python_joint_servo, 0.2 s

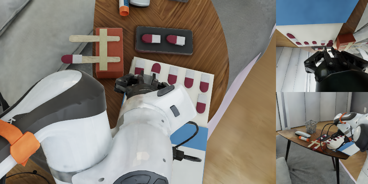R joints 77 -20 -125 -114 31 149 -67, 496 -497 58, 67 -2 -74, 12 99 9, 25. Camera 299 -480 629, 27 0 -96, 10 -99 3
arm.servo_j([1.347, -0.352, -2.177, -1.988, 0.547, 2.606, -1.177])
arm.gripper.move(0.025)

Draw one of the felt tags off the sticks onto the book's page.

arm.servo_j([1.371, -0.397, -2.213, -1.935, 0.481, 2.597, -1.181])
arm.gripper.move(0.000)
